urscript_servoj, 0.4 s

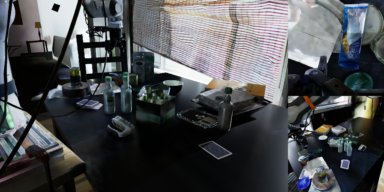R joints 16 49 13 -70 -10 117 117, 687 309 186, -1 0 -100, 100 6 -1, 81. Camera -100 -738 391, 66 68 -33, 72 -70 0
servoj([0.2712, 0.8537, 0.2209, -1.2249, -0.1800, 2.0488, 2.0435])
rq_move(18)

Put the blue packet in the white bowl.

servoj([0.2639, 0.8614, 0.2079, -1.2677, -0.1836, 2.1024, 2.0790])
rq_move(58)
